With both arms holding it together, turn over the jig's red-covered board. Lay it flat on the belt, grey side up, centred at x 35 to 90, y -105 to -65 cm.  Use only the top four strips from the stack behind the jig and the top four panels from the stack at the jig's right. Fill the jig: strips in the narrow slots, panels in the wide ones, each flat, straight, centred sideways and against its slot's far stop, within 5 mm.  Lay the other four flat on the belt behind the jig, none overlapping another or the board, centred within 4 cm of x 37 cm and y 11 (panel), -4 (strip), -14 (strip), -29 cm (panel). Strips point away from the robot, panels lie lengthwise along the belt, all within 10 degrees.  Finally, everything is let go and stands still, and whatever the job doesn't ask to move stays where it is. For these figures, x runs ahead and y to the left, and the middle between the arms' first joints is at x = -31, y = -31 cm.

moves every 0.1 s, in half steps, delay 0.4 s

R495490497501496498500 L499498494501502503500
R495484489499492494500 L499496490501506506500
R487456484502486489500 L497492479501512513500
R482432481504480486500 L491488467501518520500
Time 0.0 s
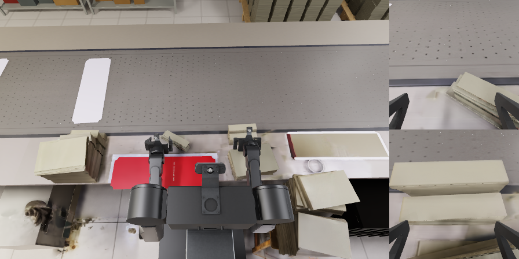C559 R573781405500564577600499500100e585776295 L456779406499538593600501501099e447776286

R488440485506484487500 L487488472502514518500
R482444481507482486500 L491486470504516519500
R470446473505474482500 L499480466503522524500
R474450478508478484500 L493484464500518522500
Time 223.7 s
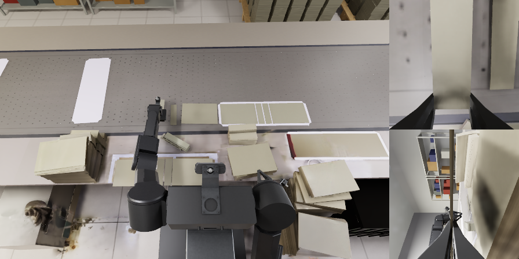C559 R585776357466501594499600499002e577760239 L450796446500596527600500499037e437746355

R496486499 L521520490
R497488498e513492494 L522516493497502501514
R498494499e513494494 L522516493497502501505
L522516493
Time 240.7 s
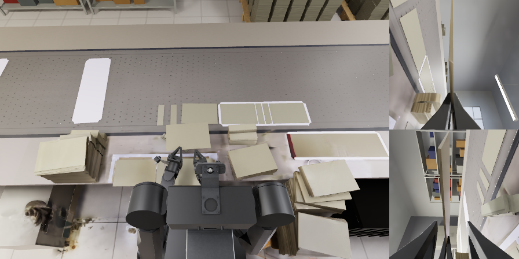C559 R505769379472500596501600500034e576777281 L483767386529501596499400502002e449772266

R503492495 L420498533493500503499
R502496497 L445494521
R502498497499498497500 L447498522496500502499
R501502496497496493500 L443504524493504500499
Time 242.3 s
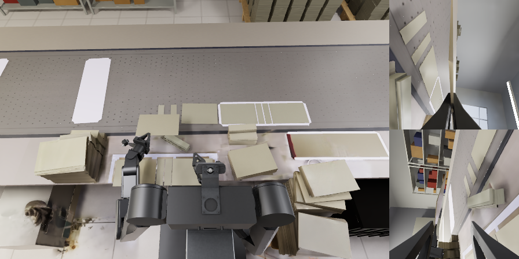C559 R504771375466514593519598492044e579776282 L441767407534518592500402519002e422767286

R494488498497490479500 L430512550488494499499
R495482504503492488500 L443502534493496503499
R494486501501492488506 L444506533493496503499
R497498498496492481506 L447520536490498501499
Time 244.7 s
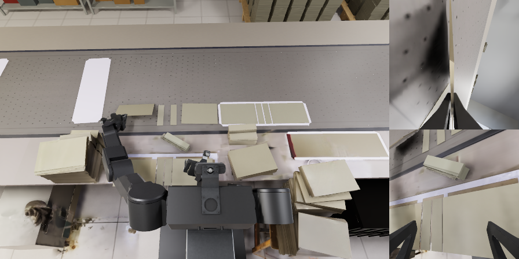C559 R501770364467565568587549495082e573771326 L399787450530543585498411546003e411741341

R497506505e479512457 L521550483489502498518
R494502506 L519532482494502498512
R493502503 L520510470498504499507
R494500508e480508462 L516498458
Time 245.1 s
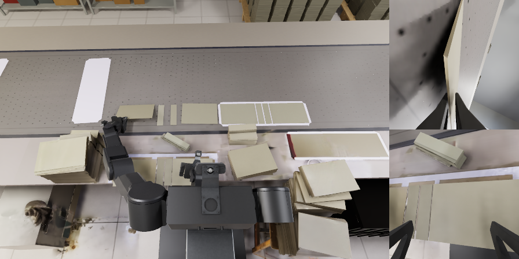C559 R498774361476576560596528503090e567774318 L399794448530547583498413550011e412741342

R493500507e476510450 L510456468504502501514
R496506495494504506500 L496426485506500502514
L489410502509502504508
R501498506e491504467 L496438507509502504500
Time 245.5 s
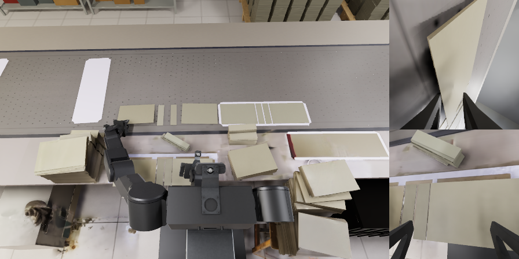C559 R498774362477576561596526503090e565776313 L402800444532552580498417555025e412743340

R502496508e485506458 L500464500504500501512e501506488
L503478492499500497512
R496500495 L502478494500500500507
R497496501 L505478496
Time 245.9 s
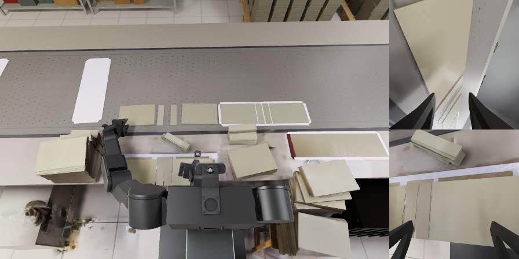C559 R497774362477577560596528501090e562777307 L402789441531551580499416554038e409747331

Re487502469 L501482496
Re485502466 L496486492
L493488493
R502494504 L491492492
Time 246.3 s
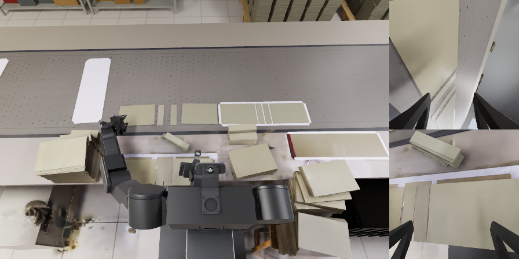C559 R498774362478577560596527501090e561777304 L402784441532550580498416554049e409748330

R502494504 L493490493
R502496504 L494492494
R502498501e494500484 L494494494
Re493500486 L494500494
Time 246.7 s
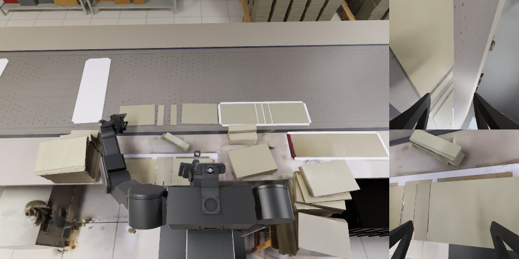C559 R497775361477577559596528501090e560778300 L403781441532550580498415553049e409747329

R498502496 L493500493
R497502498 L493502493
L493502493
L493504493
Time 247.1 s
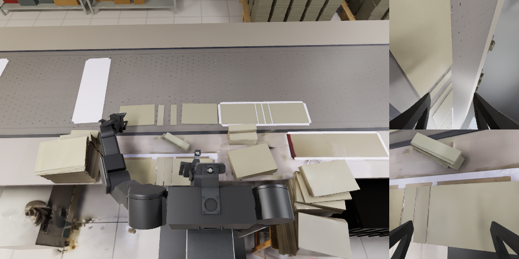C559 R498774363478576561596527502090e560778300 L403779441532550580499415553049e408747329

L496504495
hold
hold
hold
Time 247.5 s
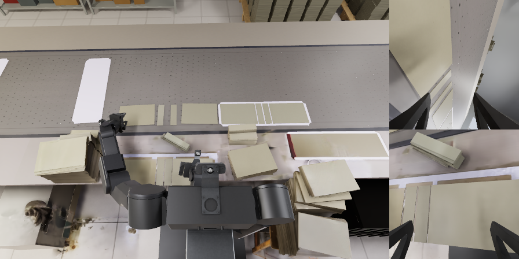C559 R498774362477576560596528501090e559778299 L402779441532550581499415553049e408747329

hold
hold
hold
hold
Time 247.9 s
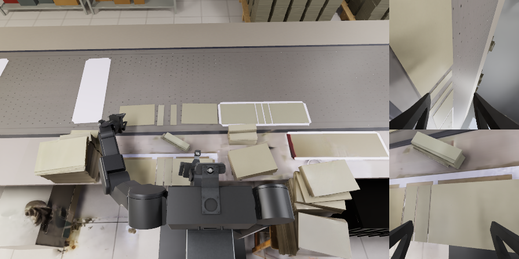C559 R498774362477576560596528501090e559778298 L402779440531550580498416554049e408747328

hold
hold
hold
hold
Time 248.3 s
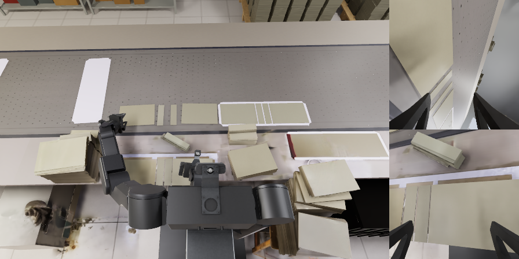C559 R498774362477576560596528501090e559778298 L402779440531550580498416554049e408747328

hold
hold
hold
hold
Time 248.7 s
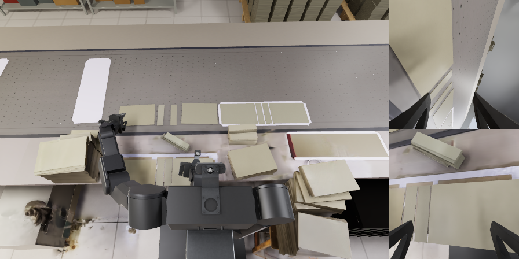C559 R498774362477576560596528501090e559778298 L402779440531550580498416554049e408747328

done
